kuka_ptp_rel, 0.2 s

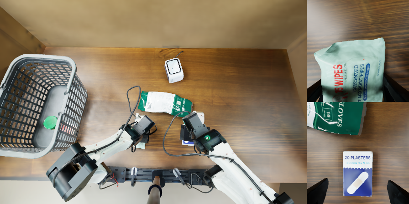R joints 31 65 39 -48 11 32, 206 -165 94, 34 -2 -94, -5 -100 0, 89. L joints -43 87 37 -30 -8 -35, 200 97 16, 22 -2 -97, -14 -99 -1, 67. Camera 55 7 898, 35 2 -94, 3 -100 -1

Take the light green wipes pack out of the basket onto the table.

R: GRIP(89.3)
L: PTP_REL {A1 0.15, A2 0.07, A3 0.04, A4 0.00, A5 0.08, A6 0.38}
L: GRIP(61.9)
